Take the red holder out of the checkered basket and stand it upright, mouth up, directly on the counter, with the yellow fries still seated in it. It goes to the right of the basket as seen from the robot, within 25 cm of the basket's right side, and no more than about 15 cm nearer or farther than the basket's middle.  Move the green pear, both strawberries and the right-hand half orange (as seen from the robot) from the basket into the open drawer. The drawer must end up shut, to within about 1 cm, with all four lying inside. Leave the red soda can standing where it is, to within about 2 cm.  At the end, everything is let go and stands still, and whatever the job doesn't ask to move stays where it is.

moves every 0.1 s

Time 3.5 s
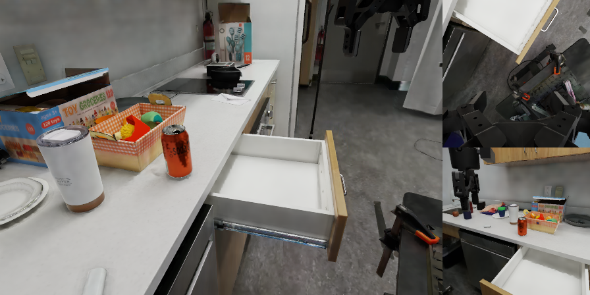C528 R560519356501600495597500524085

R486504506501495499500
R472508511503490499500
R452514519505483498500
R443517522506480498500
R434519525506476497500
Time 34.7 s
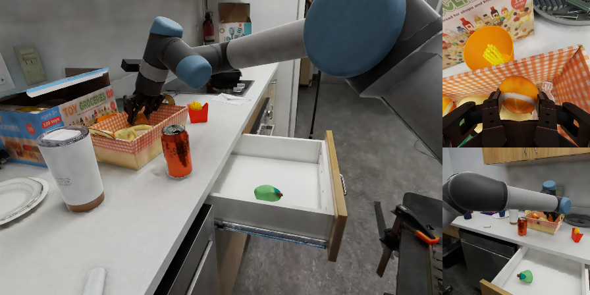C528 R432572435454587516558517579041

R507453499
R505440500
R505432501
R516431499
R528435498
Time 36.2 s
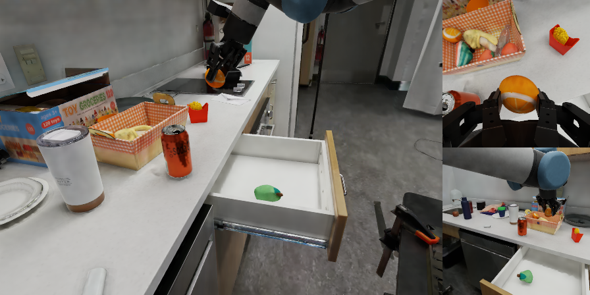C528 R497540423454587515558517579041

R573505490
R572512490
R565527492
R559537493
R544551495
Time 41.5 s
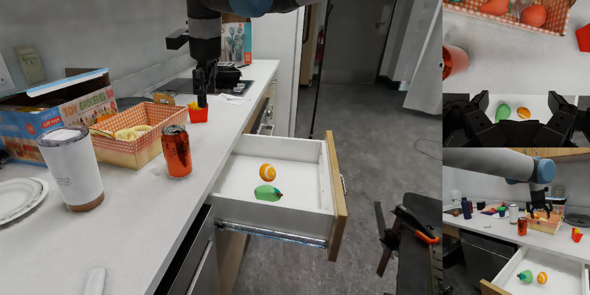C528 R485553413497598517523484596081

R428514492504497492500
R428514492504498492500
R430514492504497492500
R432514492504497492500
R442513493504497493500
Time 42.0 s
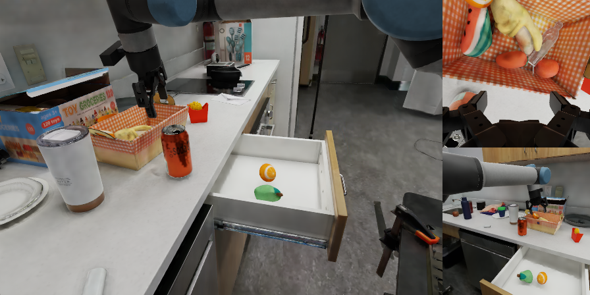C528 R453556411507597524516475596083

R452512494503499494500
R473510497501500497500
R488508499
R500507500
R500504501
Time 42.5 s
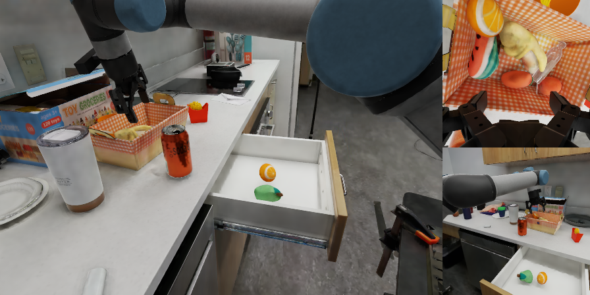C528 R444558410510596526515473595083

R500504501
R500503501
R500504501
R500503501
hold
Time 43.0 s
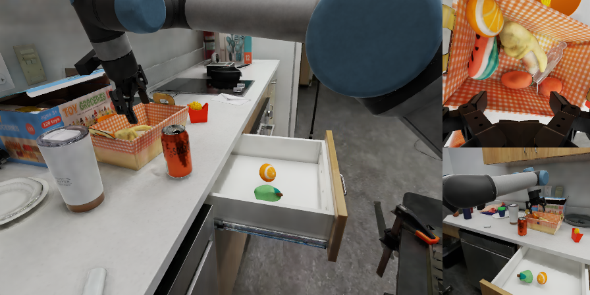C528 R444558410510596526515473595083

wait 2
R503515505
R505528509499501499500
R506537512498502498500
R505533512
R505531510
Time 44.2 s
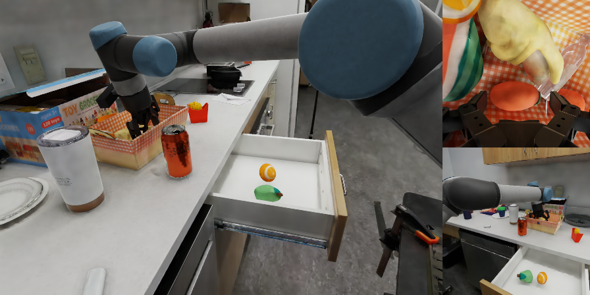C528 R447581416512596524516474595083

R502513503
R501506502
hold
hold
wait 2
R500501500500500500460
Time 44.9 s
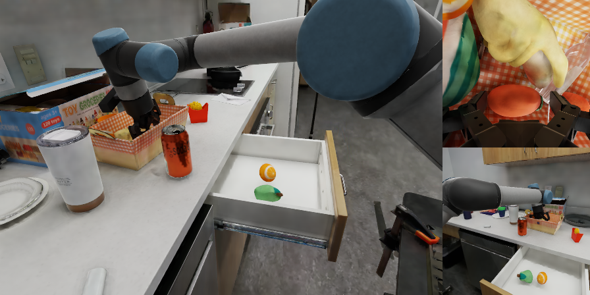C528 R448583417513596524516475595082

R500501500500500500460
R500500500500500500460
R501501499500500500460
R501501499500500500460
R500500500500500500460
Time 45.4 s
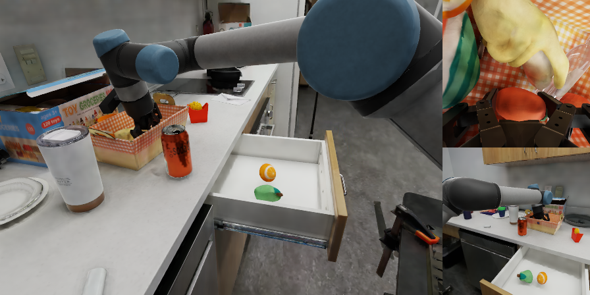C528 R448584417512596524516475595054

R500498500500500500460
hold
hold
R500498500
R500498500
R500498500
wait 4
R498487498
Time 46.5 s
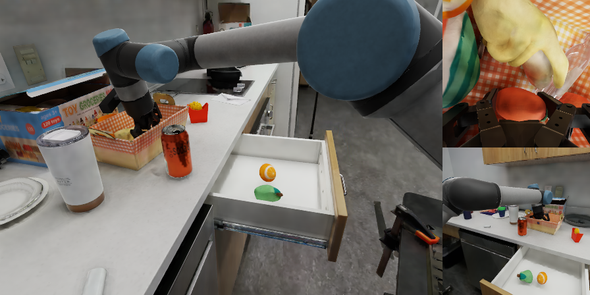C528 R448583417513596524516475595053

R497476495
R497461495501500502490
R498455496502500503490
R498442497503500505490
R497435497503500505490
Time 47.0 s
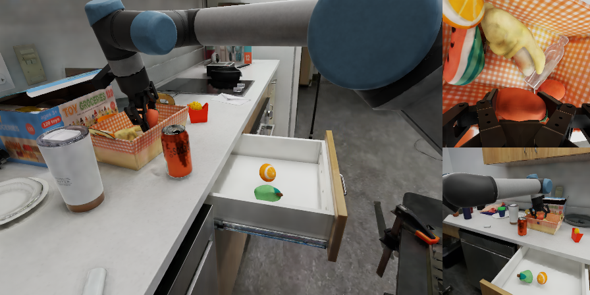C528 R447565416509596526518473595053

R510435501502501507490
R523441505501501507490
R547462512498502507490
R560480517496503506490
R570496521495504505490
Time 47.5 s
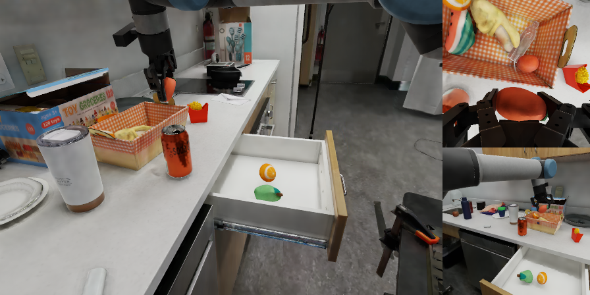C528 R464547419501597524523477595053

R570498522495504505490
R570500522495504505490
R571500522495504506490
R570500522495504505490
R570500522495504505490
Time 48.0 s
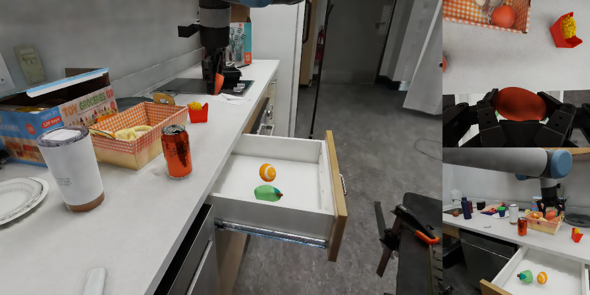C528 R496548428494599516531487594053

R570502522495504505490
R570503522495504505490
R569509522495504506490
R568515522494504506490
R561531519495504505490
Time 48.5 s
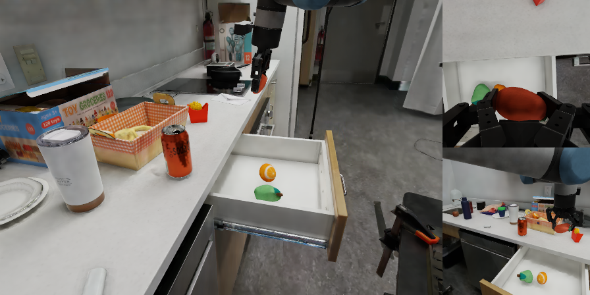C528 R528552437486599508537497593053

R555541517495504504490
R540555512497502502490
R531560510
R516567506
R510570504
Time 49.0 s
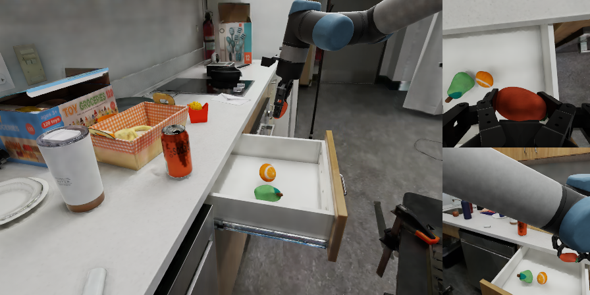C528 R543576441484599506540501592053

R503573501
R501574500
R500572500
R500569500
R500557499
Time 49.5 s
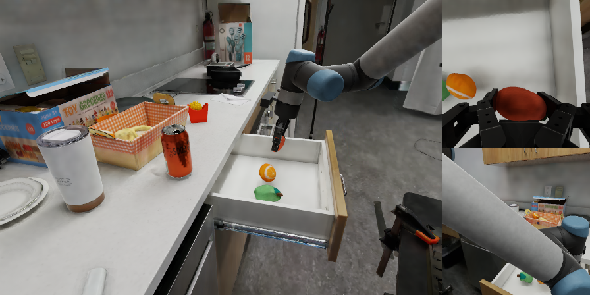C528 R543606442484598506540501592053

R500547498
R500534498
R500529499
R500524499
R500525499
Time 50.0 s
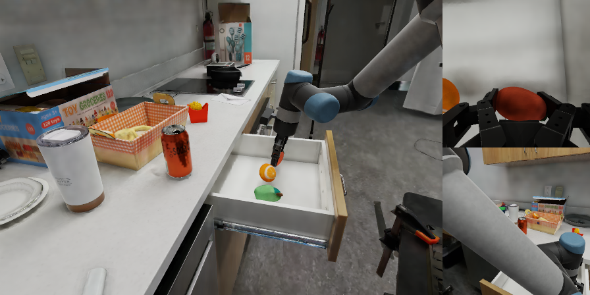C528 R543619442484598506540501592052

R500517498500500500531
R500510498500500500531
R500504498499500500531
R500503499499500500522
R500503500499500500511
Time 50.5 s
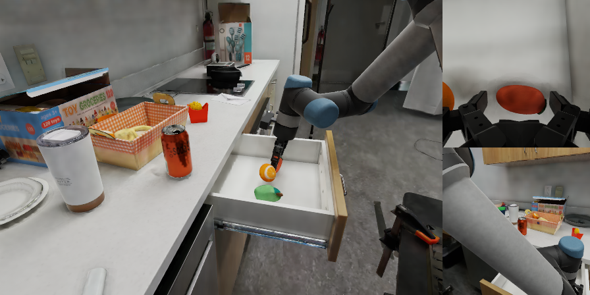C528 R543622441483598505540502592083

R500503500
R500502500
hold
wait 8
R500485500
R500470500
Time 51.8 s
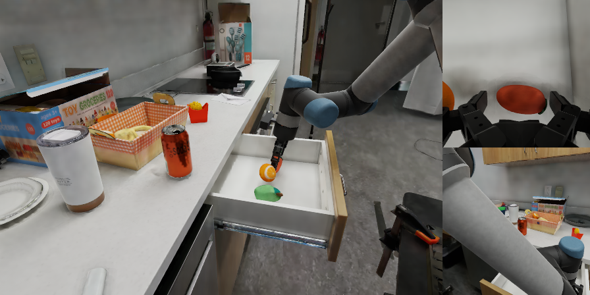C528 R543620441484599505540502592083

R500452500
R499445501501499501500
R499434502502498501500
R498427502502497501500
R498422502502497501500
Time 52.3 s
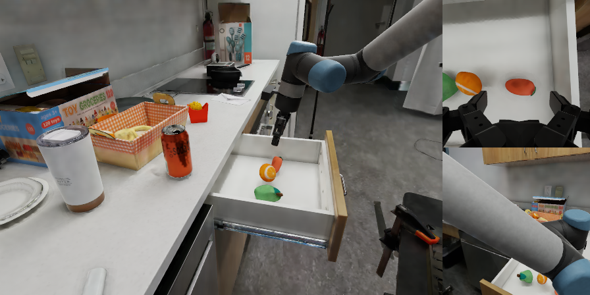C528 R543595441483598505537502593083

R498422501502497501500
R493423500502497501500
R489424498502497501500
R473431494503497501500
R462437490503497500500
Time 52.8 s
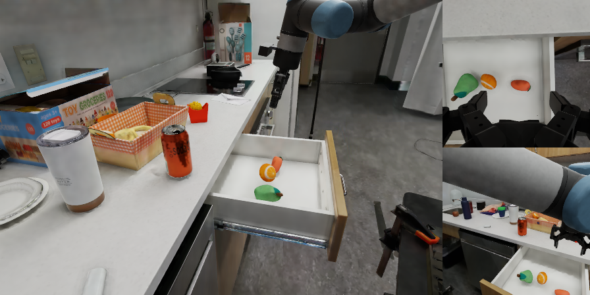C528 R537564441482598506533500594083

R445453486507498495500
R439465484510499490500
R432483481512500488500
R431492481511500489500
R430502481510501490496
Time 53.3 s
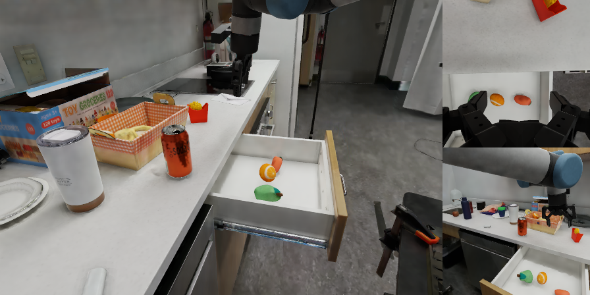C528 R509552434496598520531482593083

R429505481509501490500
R430507481509501490495
R430507481509500491500
R430508481509500491500
R430508481509500491500
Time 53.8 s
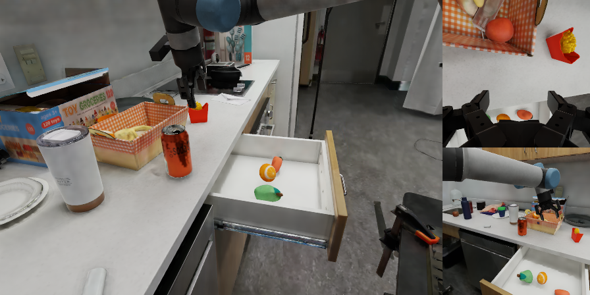C528 R477555427511594533528466590078

R431508481508501490500
R434507481508501491500
R444506484507501492500
R453506486506500494500
R474504492504500496500
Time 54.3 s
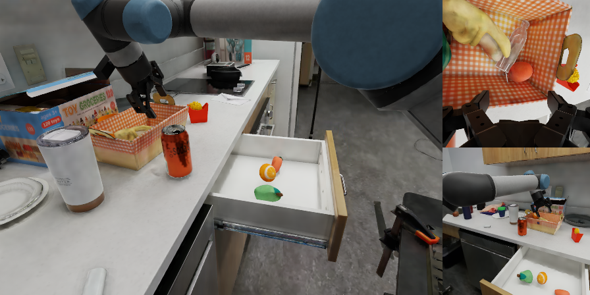C528 R452558421522588542524453585078

R488502496
hold
hold
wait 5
R503511506499502501500
R507523512499504502500
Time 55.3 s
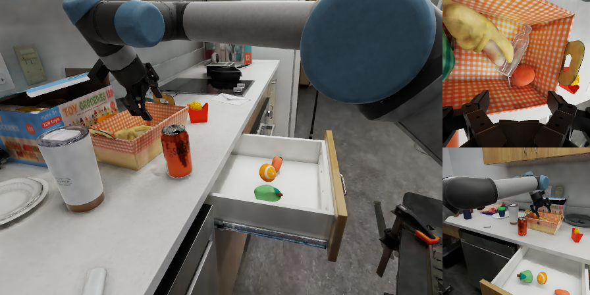C528 R451560422523587543525452584078

R510532518499505502500
R511533519499505502500
R510527517500503501500
R509526514
R507522512
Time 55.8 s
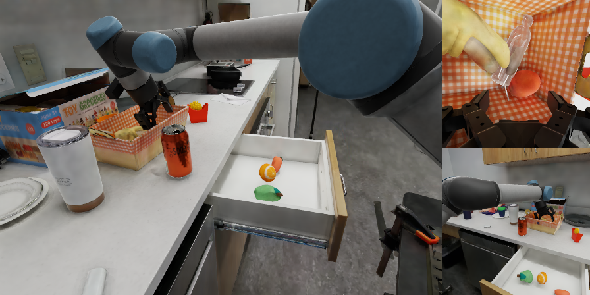C528 R455573428524588541530453583078

R506520512
R505518510
R505517509
R505515508
R505516508
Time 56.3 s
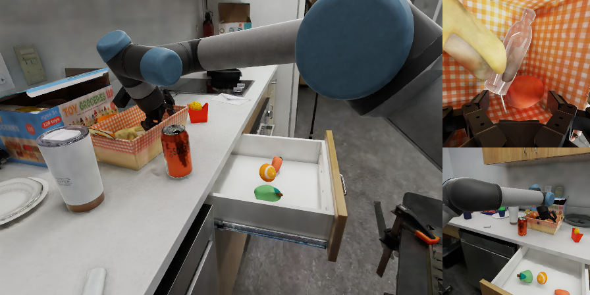C528 R457580432524588541530453583078

R504511506
R503507504
R502503502
R502503502
R501502502
R501502502
hold
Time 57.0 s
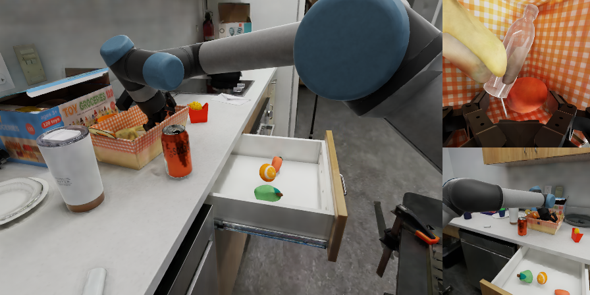C528 R457582433524588541530453583078

hold
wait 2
R501499502500501500490
R502497505500501500490
R502497505500501500460
R501499502500500500460
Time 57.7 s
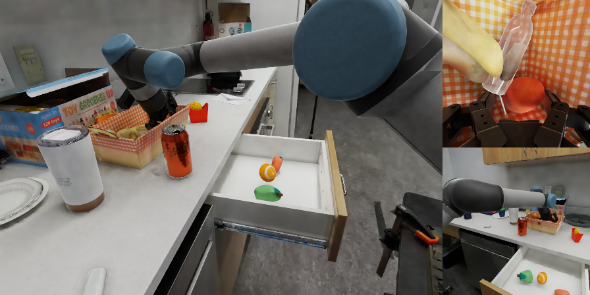C528 R458581434524588541531453583058

R500500500500500500460
R500500500500500500460
R500497499499500500460
R500497499500500500460
R500497499500500500460
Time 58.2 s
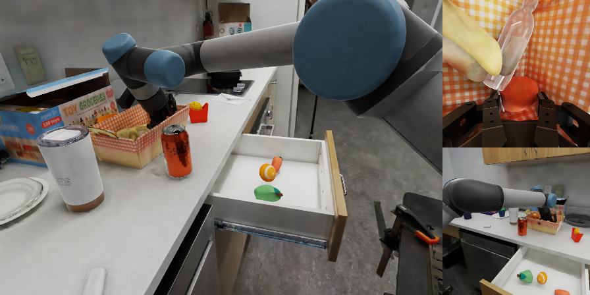C528 R458581434524588540531453583040

R500498500
R499497499
R499497499
R499497499
R499498499
R499498499
R499498499
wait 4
R498488496
R496478492
R495463491501500502490
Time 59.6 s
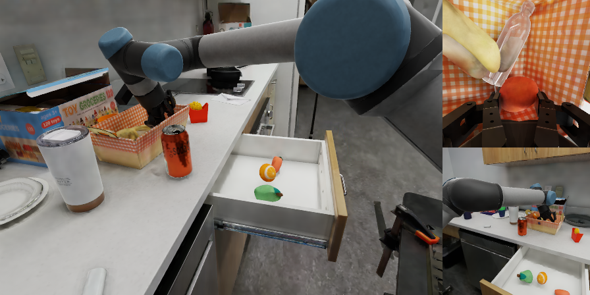C528 R457577433524588541531453583040

R496456494501500503490
R498443497502500504490
R498436497503500504490
R513438494502500506490
R527444492500500507490
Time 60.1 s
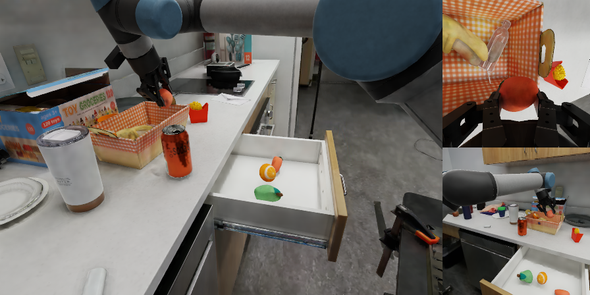C528 R459552430519588543534453582040

R551465490495499508490
R563482490493499508490
R574498489491499507490
R573499490492500507490
R573500490492500507490
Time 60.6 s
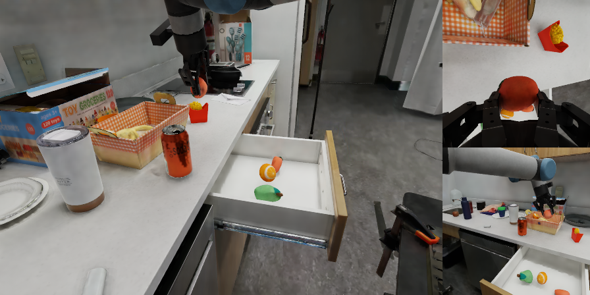C528 R487546424507594533537467587040

R573501490492500507490
R574501490491499507490
R574502490491499507490
R574502489491500507490
R573503489491500507490
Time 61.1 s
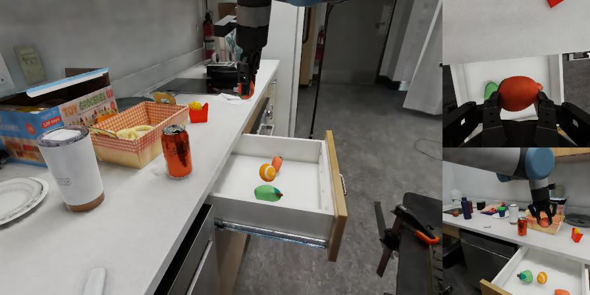C528 R519547417496598520540483590040

R572509489491500508490
R571515489490499508490
R565529490491499508490
R559538491491499507490
R545553494495500504490
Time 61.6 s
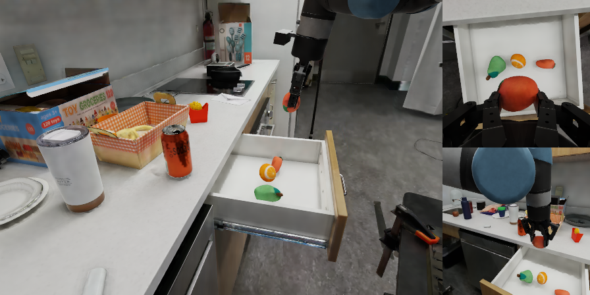C528 R548558412484599506539501592040

R535559495
R520567498
R513570499
R505572500
R503573499
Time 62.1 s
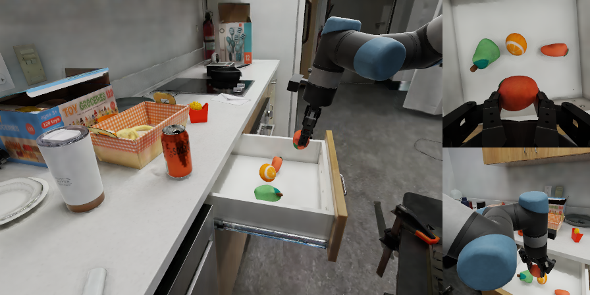C528 R555586411483598506539501592040

R501570499
R501567499
R501554499
R502545499
R502532499
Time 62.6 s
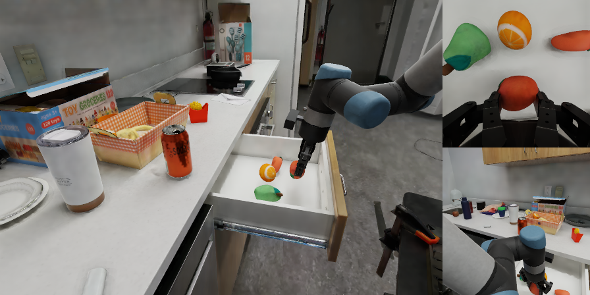C528 R555610411483598506539501592040

R502528498
R501523498
R501524498
R501516499499500500523
R502510498499500500523
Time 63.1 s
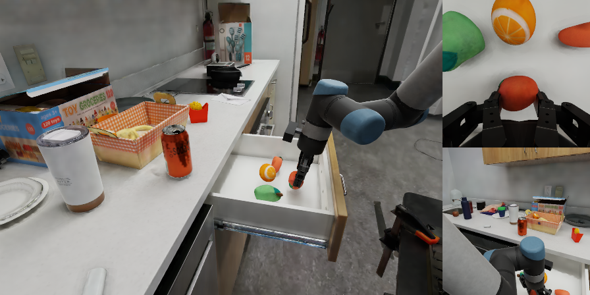C528 R555619411483598506539501592043

R501504498499500500523
R502503499500500500515
R501503499
R501503499
R501502499
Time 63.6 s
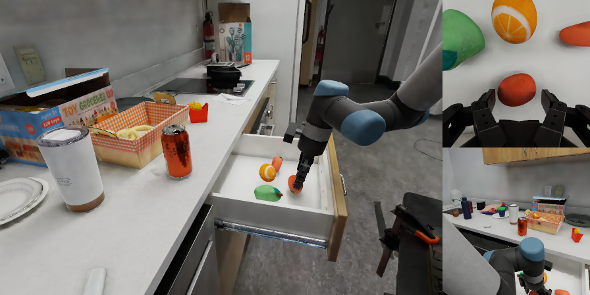C528 R555619411483598506539501592062

hold
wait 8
R500485500
R500471500
R500454501500500500495
R501449501500500500495
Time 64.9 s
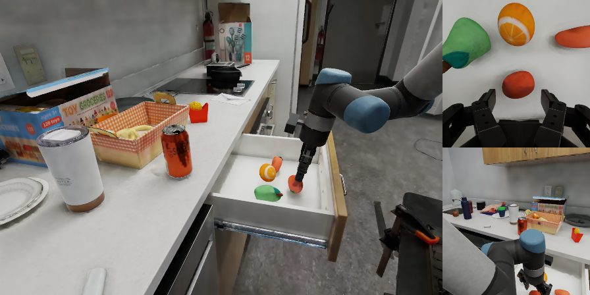C528 R555609410483599505539502592059

R506440499500500500480
R512435497501500500484
R532449488503499504470
R549466481505497509483
R563485475505495512472
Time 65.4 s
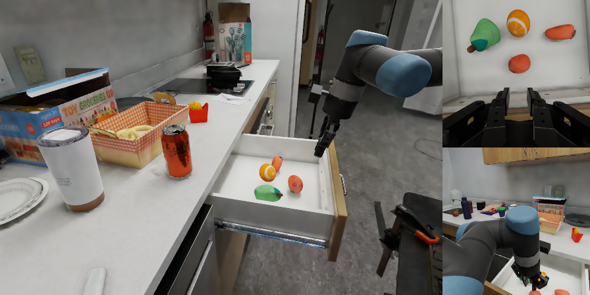C528 R568589404477597507537502593024

R564489476506495511486
R557502477505496510478
R549511480505496509489
R528528488503497506491
R513537495502499503500
